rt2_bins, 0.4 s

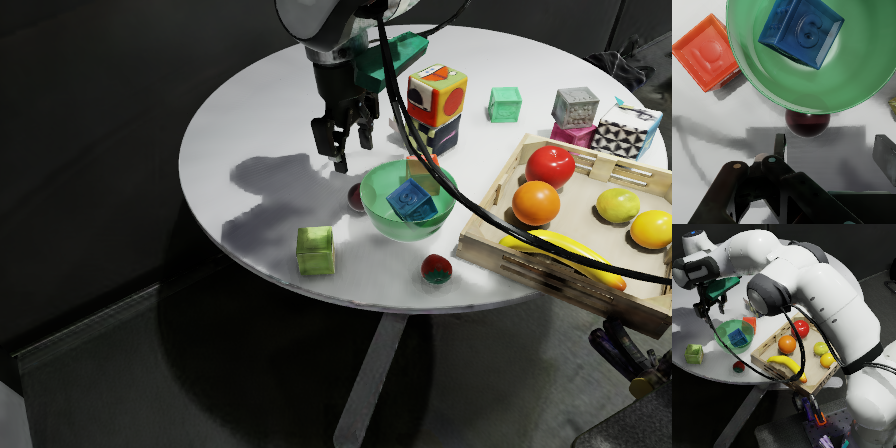R 668 278 113, -13 -3 -99, -49 87 3, 72. Camera 137 531 561, 65 -26 -71, -44 -90 -8

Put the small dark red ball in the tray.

0 128 125 128 124 126 131 48
